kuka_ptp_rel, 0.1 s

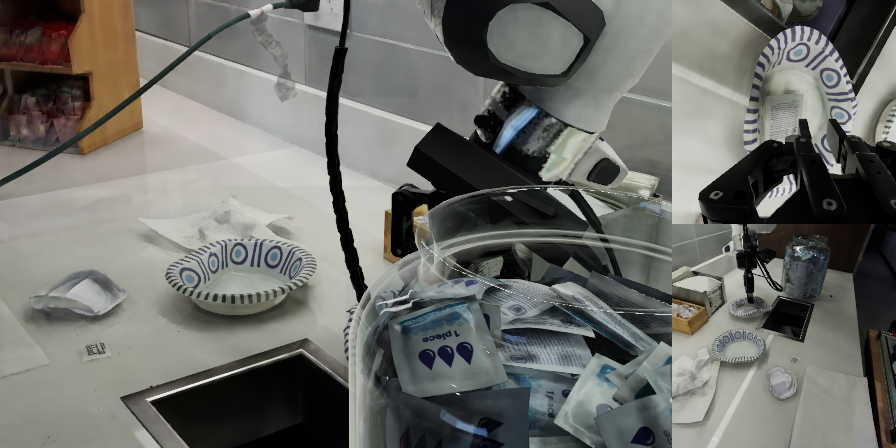R joints -3 43 -7 -75 25 98 -53, 654 1 61, -28 38 -88, -51 72 47, 22. Camera 228 -569 406, 48 80 -36, 86 -52 0

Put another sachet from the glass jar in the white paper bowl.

PTP_REL {A1 -0.01, A2 -0.03, A3 -0.01, A4 -0.06, A5 0.00, A6 0.01, A7 -0.03}
GRIP(22.3)
